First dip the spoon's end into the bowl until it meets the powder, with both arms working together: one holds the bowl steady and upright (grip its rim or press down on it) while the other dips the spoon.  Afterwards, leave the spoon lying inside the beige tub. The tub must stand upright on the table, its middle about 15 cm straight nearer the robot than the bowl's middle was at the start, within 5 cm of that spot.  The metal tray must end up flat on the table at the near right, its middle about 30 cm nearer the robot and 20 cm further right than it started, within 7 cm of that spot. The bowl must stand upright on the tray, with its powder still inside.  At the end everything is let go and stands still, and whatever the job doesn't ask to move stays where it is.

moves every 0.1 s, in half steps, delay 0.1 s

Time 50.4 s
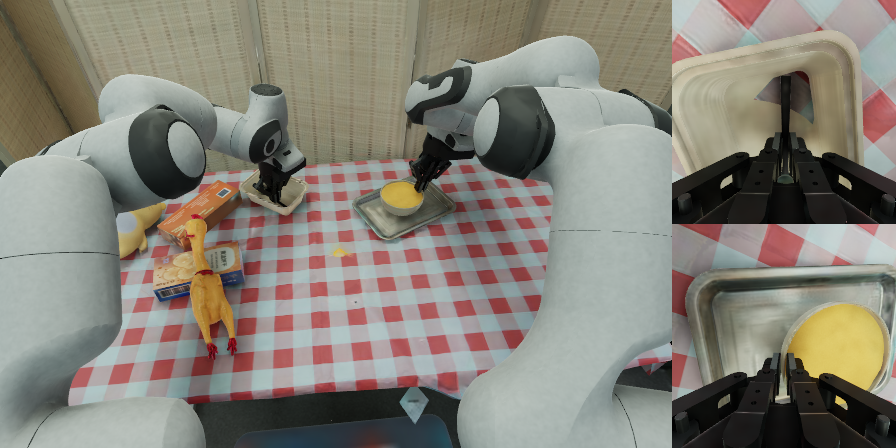C546 R552681458476597489413474459006e567572354 L451690461492599506433499426006e429579352

R498498496
R498498496
R498498496
R498498496
R498498496
R498498496
R498498496
R498498496
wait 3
R500498498500500500524 L500500498500500500515
R500498500500500500524 L500500498500500500515
R500498500500500500524 L500500498500500500515
R500498498500500500512 L500500498500500500505
hold
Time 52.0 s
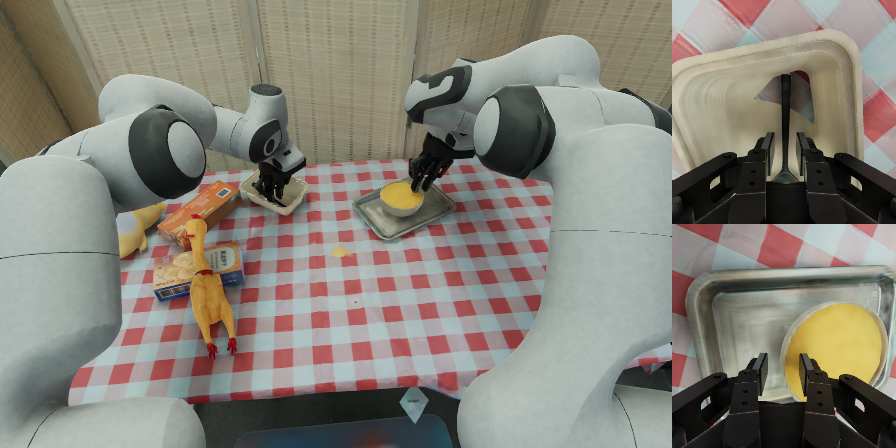C546 R552681458476597489413474459030e566572354 L451690461492599506433499426021e429579352

R500504498
R500506498
R500506498
R500504498
R500504498
R500504498
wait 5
R502492504 L502486498
R504484504 L502474498
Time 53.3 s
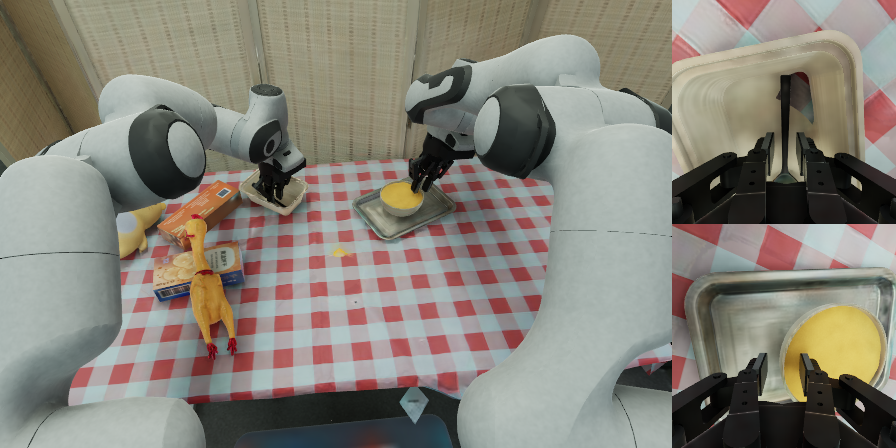C546 R552681457476596488413474459030e567571354 L451690461492599506433499426021e429578352

R509460507 L504440496
R515436510 L507410493
R537428525505498491506 L497398475503494492519
R552432534508494485506 L485400458506490487519
R549450530506494485506 L481426454504488484518
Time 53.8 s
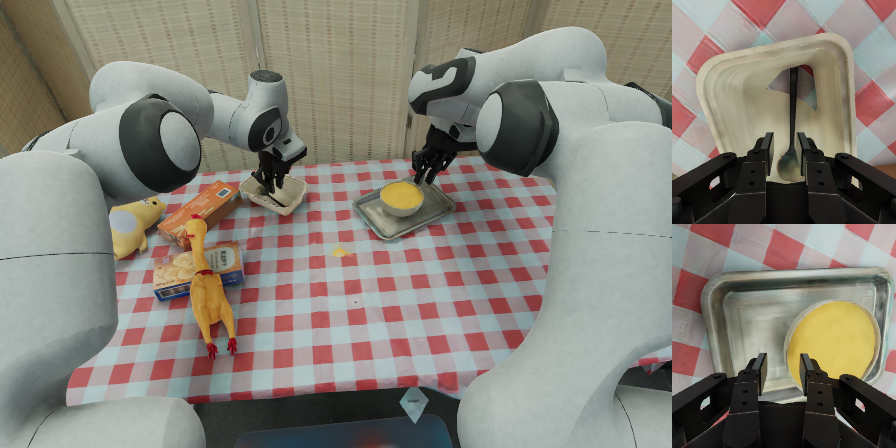C546 R555673460478597492412477459036e566570353 L452678462492599510433502426035e428572349

R549480528507492479500 L470458446507486479505
R545502527507490475500 L470482446507484475500
R543514527507490473500 L472496446507484473500
R535516528509490477500 L479498453507486477500
R529520530508492481500 L485494460504488480500
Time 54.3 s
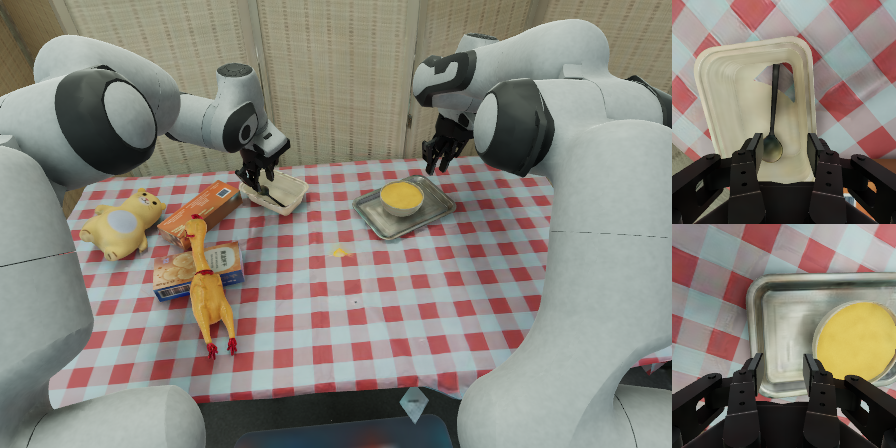C546 R563670464489599495412488454036e565569353 L445674455502599516440514421040e421561342

R523522525508494483500 L492490469504490482500
R522524523506494485500 L495486475504492482500
R518524520506494487500 L494486479504492484500
R518524520506496487500 L492488479504494484500
R518522520506496487500 L490488481504494484500
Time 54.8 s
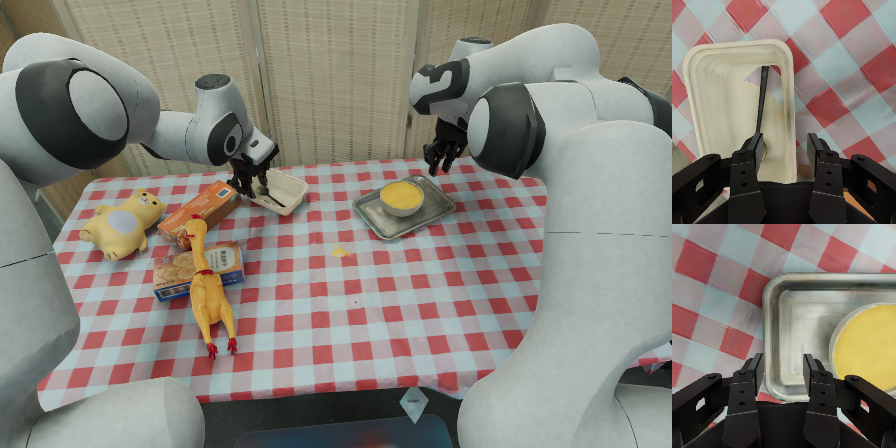C546 R565673465494600497412493452036e564570354 L443674451508598519445520419040e417558339

R516520518506496487500 L492488483504496486500
R512516516505496489500 L495488487503498490500
R510512515503498490500 L499488492501500492500
R511508513503498490500 L504486496501500494500
R511508511503498492500 L506486499501500494500
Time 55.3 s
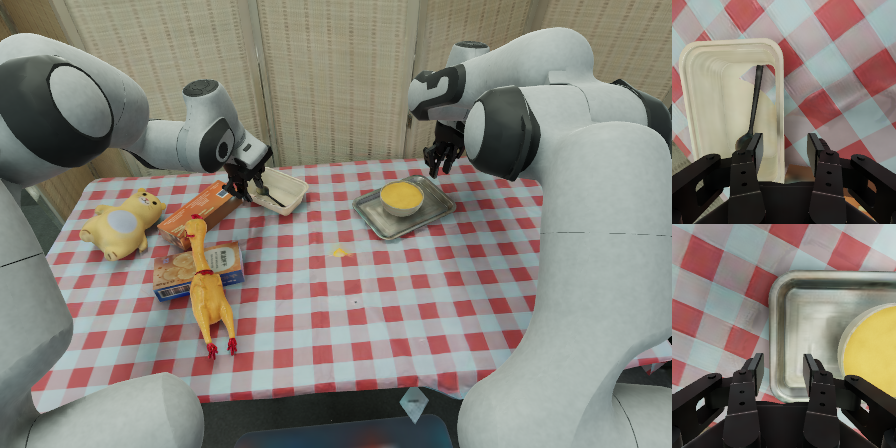C546 R565674466496600498413496451036e564571354 L441674449510597521448523418040e415556337

R511506513503498492500 L504486500501500494500
R511506513503498492500 L502488500501500494500
R507506511503500494500 L500490500
R503506510 L500494500
R501504508
